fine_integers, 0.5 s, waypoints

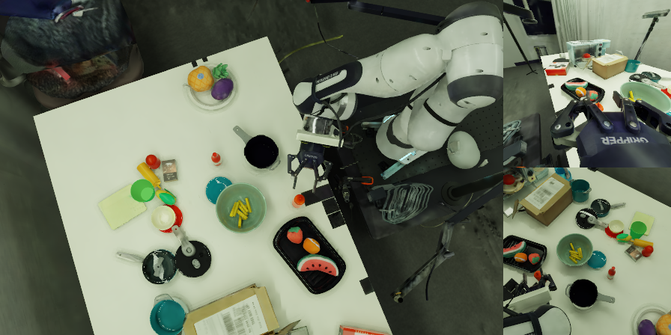R 397 76 170, 48 82 -31, 86 -50 -1, 57. Camera 621 225 1452, -7 -20 -98, -95 33 0
39689,7636,17031,-18673,-10627,-13521,5725

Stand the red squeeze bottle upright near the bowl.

done
